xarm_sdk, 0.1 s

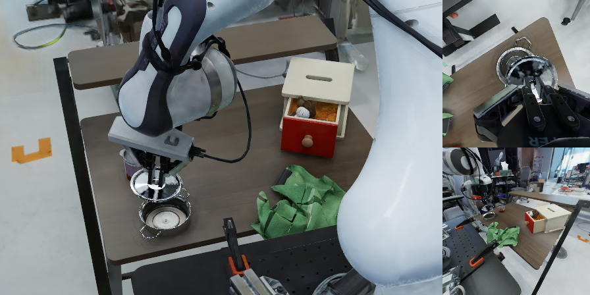R 489 250 105, 3 12 -99, 44 89 12, 17. Camera -364 319 898, 74 -17 -65, -22 -98 0
arm.set_servo_cartesian([489.5, 250.0, 105.1, 173.0, -1.8, 153.9])
arm.set_gripper_position(161)

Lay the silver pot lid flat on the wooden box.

arm.set_servo_cartesian([518.3, 186.1, 151.9, 175.2, -1.8, 153.9])
arm.set_gripper_position(0)
